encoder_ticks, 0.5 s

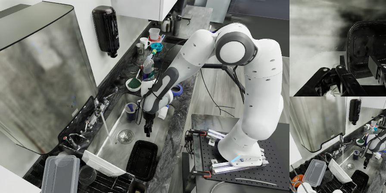R joints -33 27 19 -133 21 147 -27, 467 -54 -17, -6 36 -93, 15 93 35, 45. Camera 422 471 867, 9 -68 -73, -99 -14 0
1674,2355,2261,529,2285,3725,1739,45

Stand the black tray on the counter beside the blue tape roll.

1638,2407,2265,577,2298,3711,1684,45
